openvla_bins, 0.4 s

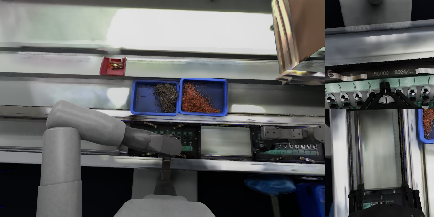R 403 131 794, -47 19 86, 4 -97 24, 71. L 21 188 887, 1 24 97, -100 -4 2, 2. Camera 917, -1 -24 -97

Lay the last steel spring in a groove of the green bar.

128 128 128 128 128 128 255 128 128 128 128 128 128 60
